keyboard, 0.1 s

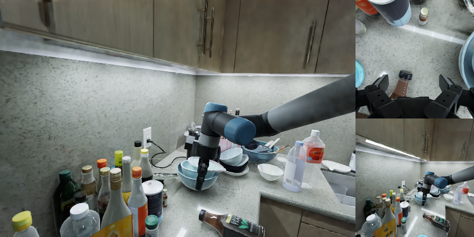R 95 370 594, -14 99 0, 21 3 98, 85. Camera 524, 1 21 98, 100 -3 0

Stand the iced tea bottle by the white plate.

> d23 f14 s19 k3 e4 l7
